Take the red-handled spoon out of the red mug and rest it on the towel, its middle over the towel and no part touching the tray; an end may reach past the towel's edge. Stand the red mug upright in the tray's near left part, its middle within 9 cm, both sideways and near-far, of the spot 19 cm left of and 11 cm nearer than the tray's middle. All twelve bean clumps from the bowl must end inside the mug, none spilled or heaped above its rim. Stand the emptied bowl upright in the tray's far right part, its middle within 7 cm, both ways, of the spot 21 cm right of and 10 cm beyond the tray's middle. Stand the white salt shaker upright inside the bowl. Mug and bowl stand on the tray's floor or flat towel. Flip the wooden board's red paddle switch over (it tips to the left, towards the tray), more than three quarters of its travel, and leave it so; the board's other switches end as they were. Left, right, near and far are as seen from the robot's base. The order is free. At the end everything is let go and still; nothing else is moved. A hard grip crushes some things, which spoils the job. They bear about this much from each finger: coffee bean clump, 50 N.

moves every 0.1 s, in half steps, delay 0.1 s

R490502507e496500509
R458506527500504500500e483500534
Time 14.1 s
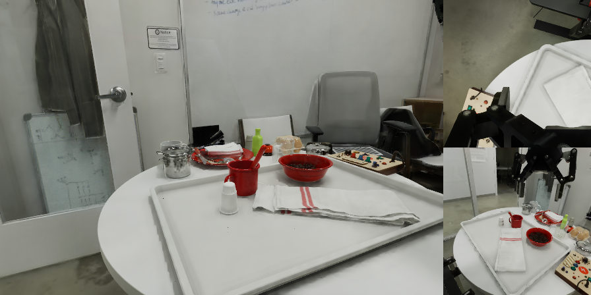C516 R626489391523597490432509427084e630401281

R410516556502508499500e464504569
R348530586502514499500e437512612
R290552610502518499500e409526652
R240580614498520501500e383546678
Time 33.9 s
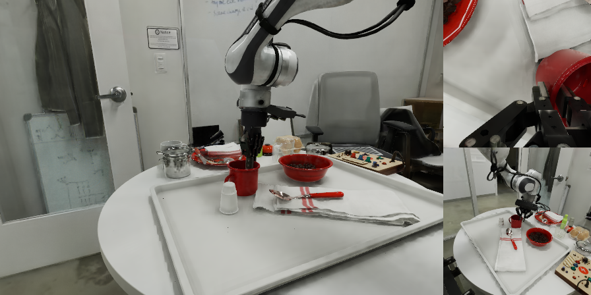C516 R521566420492599486449484416007e581447338

R500454500500498500493
R500440500500500500493
R502432499498500501493
R505442494
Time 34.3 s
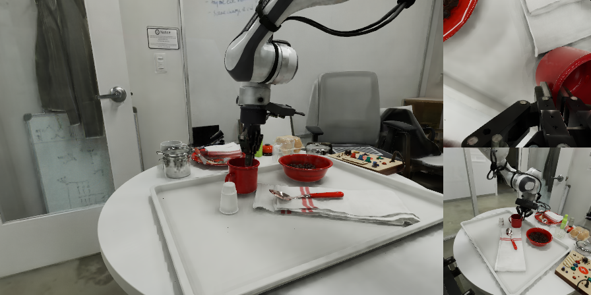C516 R520563421491599487449484415007e582446337

R508458491
R509472489
R511480488
R512482490
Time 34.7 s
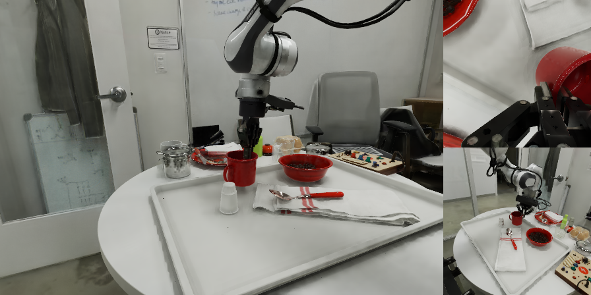C516 R520559421490599487450484415007e582444337

R512482490
R510482493
R509484495
R506490498
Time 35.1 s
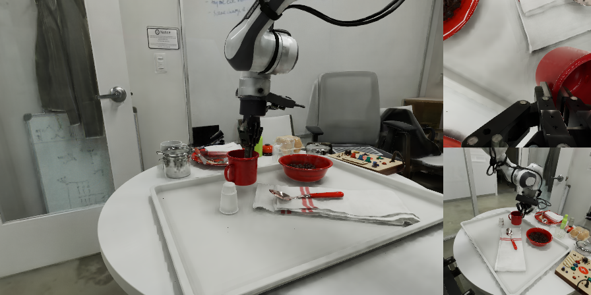C516 R520558420491599485450483415007e583443336

R504496499
R504502499
R502504499
R501504498
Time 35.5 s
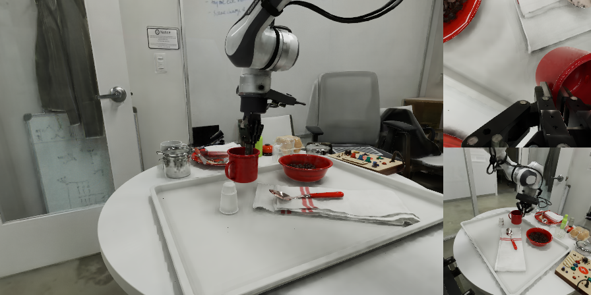C516 R521557420491598485450482415007e583443336

R502504499
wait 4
R500480494
R500458485
R501424460502502499493
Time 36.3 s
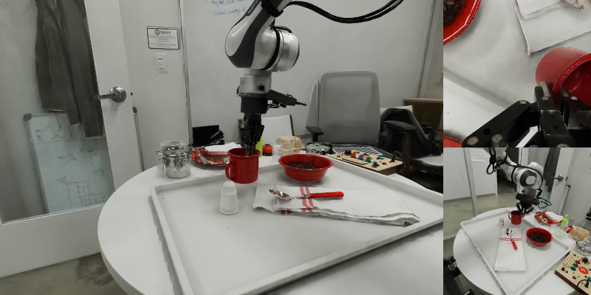C516 R521556420491598485449482416007e583441336

R504398434502506499493
R507406410501508498493
R511422395499510498493
R517446393499510496493
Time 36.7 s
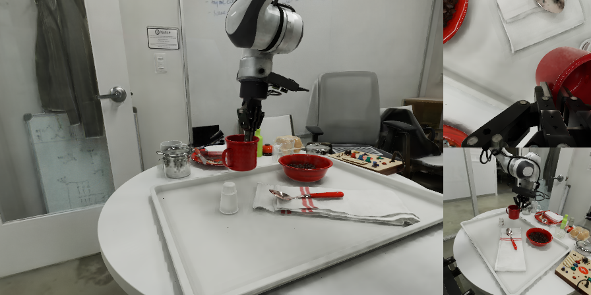C516 R520545413490598486446482417007e586433330

R518472392501512498493
R518490397504512499493
R518500397504514499493
R515504395504514499493
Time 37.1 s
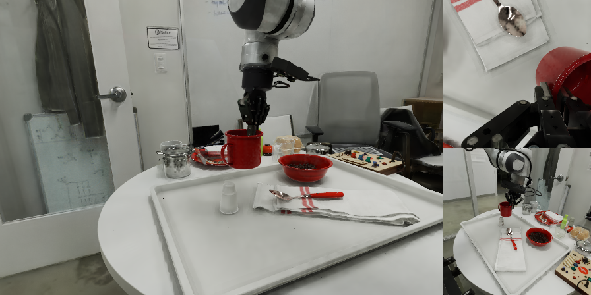C516 R521540398490598485441482421007e589422320

R513502396504514501493
R509500397504514501493
R507500398505514503493
R507502398503514503493
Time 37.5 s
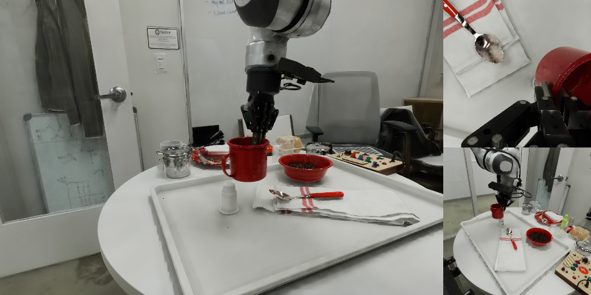C516 R522541383491599486436483425007e592416313

R506504398503516503493
R504526413503514503493
R501548427504512505493
R500560442504508505493
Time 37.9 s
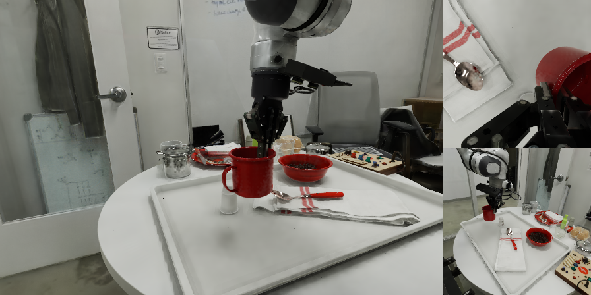C516 R523544369491599487431484429007e595412307

R499568461502506506493
R496566478501504504493
R490562493
R486550502
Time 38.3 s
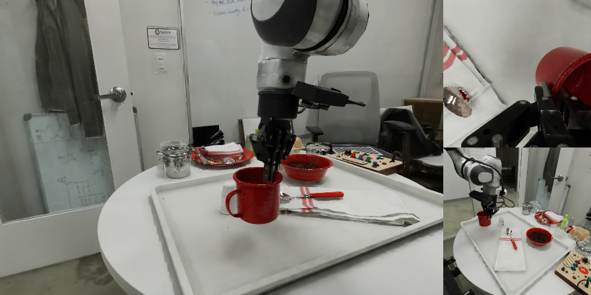C516 R525553362490599488429484431007e594412306

R483544505
R483538505
R483534505502500506493
R483530505502498506493
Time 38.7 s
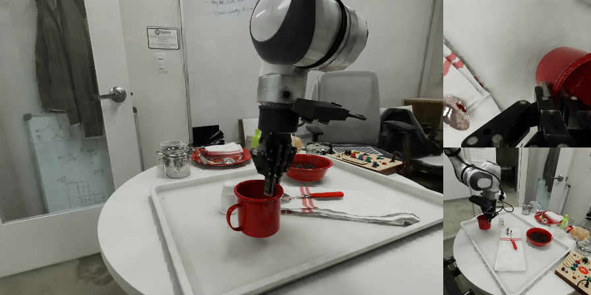C516 R525559361491599488428485432007e591414308

R483524507502498506493
R485524506502498506493
R486524508502498506493
R486526508502498506493
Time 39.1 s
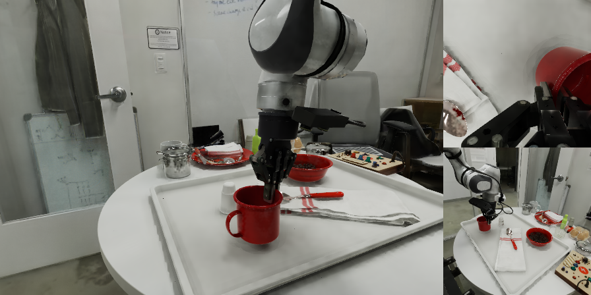C516 R525562361490599488428485432007e589416309

R486524508
R486518510
R486514510
R486508510
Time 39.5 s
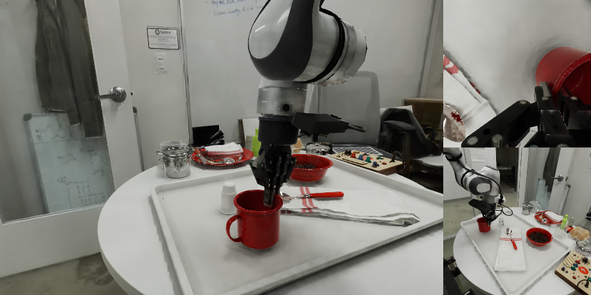C516 R525564361490599488428485432007e588417310

R484508511500498506493
R484508511500498506538
R486508510501498504538
R490506509501498502537
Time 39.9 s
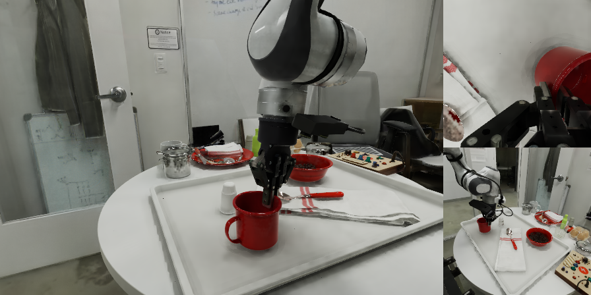C516 R525564361489599488429484432012e588417310

R492506507500498500528
R495504504500500500520
R498504501500500500511
hold
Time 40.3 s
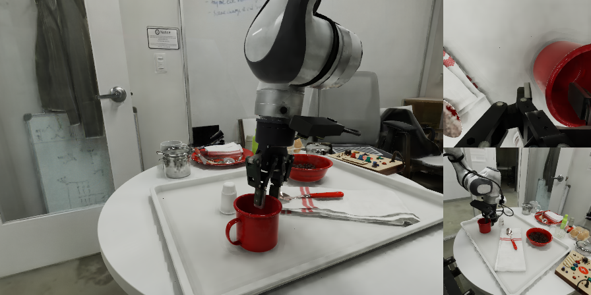C516 R523565362488599488429483431043e587418311

hold
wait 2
R505476503
R508454506
R519442530507502494500
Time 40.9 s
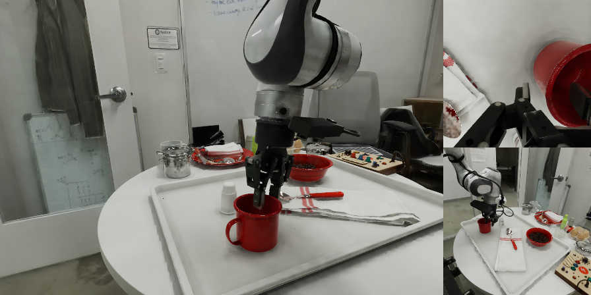C516 R523565362488599489429483431045e587418311

R532432551511502486500
R540438553511502482500
R543456560514504477500
R544474566517506472500
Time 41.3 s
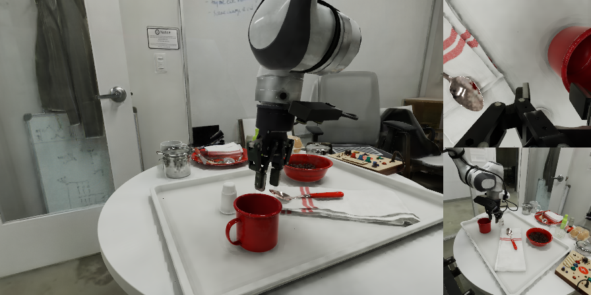C516 R525558371490599494429489430045e590416310

R544486571518506470500
R543494577520508469500
R542500586520508467500
R540502586520508467500
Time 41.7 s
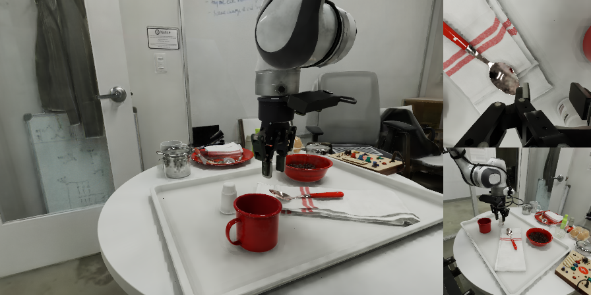C516 R532555383503600505427505432045e588417310

R540502593521508467500
R540502594523508466500
R540500593524508468500
R540500594526508467500
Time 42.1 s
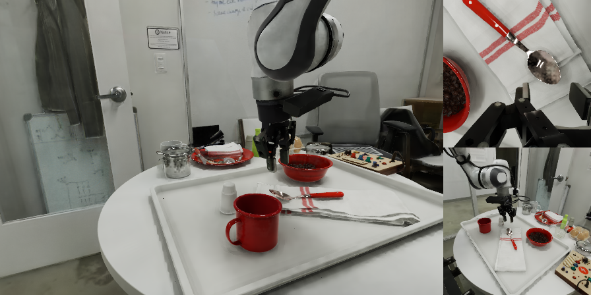C516 R537556394514598513427519434045e584420312

R540498593524506468500
R536496585522506469500
R525494564518506476500
R522492554517506478500
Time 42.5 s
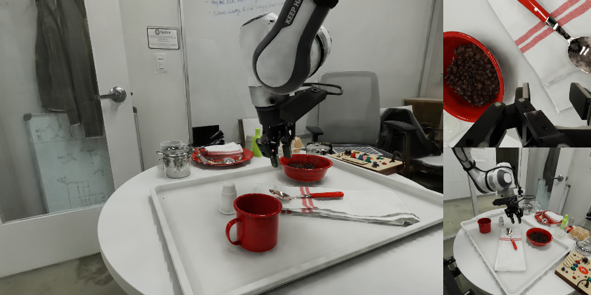C516 R542557406525594522429533438045e579425314

R520490548517506478500
R521486544515506481500
R520486540513506481500
R519486536514506483500
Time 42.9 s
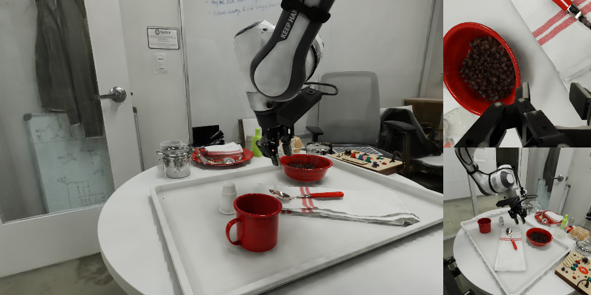C516 R543558412530592526430540440045e576428315

R518486532512504484500
R517484530512504484500
R517484528512504484500
R517484528513506486500
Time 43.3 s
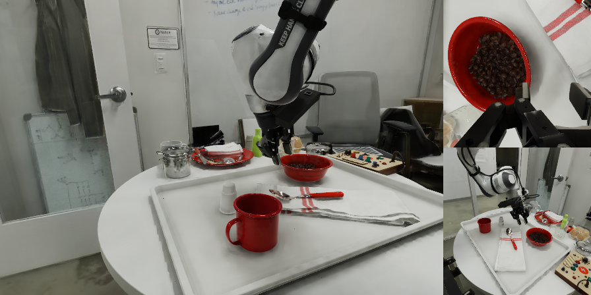C516 R545558416533590528432544442045e574431316

R515484523511504486500
R513484517509504489500
R512482513507504490500
R511482509507504490500
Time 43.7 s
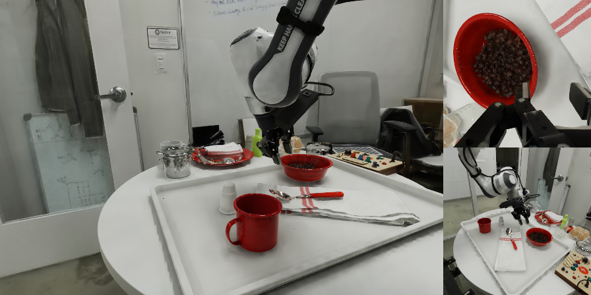C516 R545558418535589530432546443045e573432316

R511482509507504490500
R511482509507504490500
R508486506506504492500
R504490505505502494500
